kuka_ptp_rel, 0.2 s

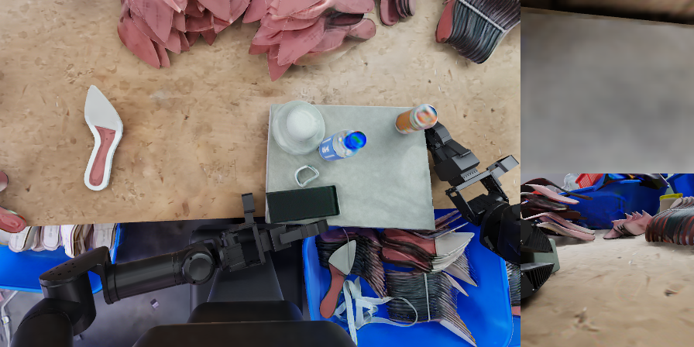R joints 125 -97 -73 -80 -163 20 45, 432 -470 35, 87 40 -28, -28 -5 -96, 11. L joints -16 31 -85 -104 105 -6 -11, 187 -197 23, 24 -97 -5, 1 -5 100, 46. Camera 300 -7 767, 2 -5 -100, -1 -100 5

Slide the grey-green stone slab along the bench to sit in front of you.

R: PTP_REL {A1 -0.01, A2 0.01, A3 -0.02, A4 -0.61, A5 0.07, A6 -0.35, A7 -0.08}
R: GRIP(11.4)
L: PTP_REL {A1 -0.04, A2 0.65, A3 0.05, A4 -0.37, A5 0.13, A6 0.13, A7 -0.26}
L: GRIP(24.8)
